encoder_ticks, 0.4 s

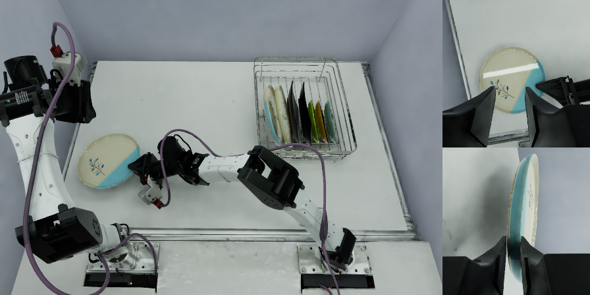R joints 62 140 95 22 -34 -90, 250 303 76, -15 93 -33, 19 36 91, 14. L joints 23 77 92 -65 23 25, 307 377 308, 69 -13 -72, -18 -98 0, 36. Camera -164 16 962, 49 1 -87, 1 -100 0
2748,3643,3128,2293,1656,1022,14,2305,2927,3094,1306,2308,2327,36

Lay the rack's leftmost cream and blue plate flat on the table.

2747,3672,3109,2307,1644,1022,0,2305,2927,3094,1306,2308,2327,36
